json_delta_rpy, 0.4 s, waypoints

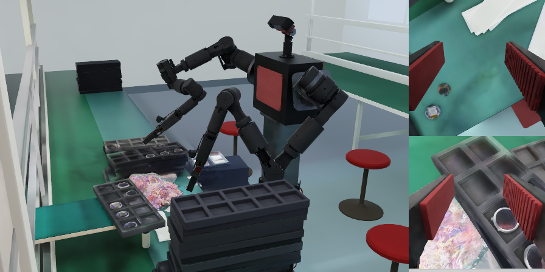R 521 -279 230, 65 -38 -66, -49 -87 2, 49. L 482 293 245, 29 -17 -94, -50 -86 0, 61. Camera 938 1675 970, -32 -88 -34, -94 34 0

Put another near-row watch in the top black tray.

{"right": {"position": {"x": 44.8, "y": 130.1, "z": -23.1}, "rotation": {"roll": 3.1, "pitch": 12.4, "yaw": 21.5}, "grip": 0.59}, "left": {"position": {"x": 0.0, "y": -0.2, "z": 0.1}, "rotation": {"roll": 0.0, "pitch": -0.1, "yaw": 0.1}, "grip": 0.72}}
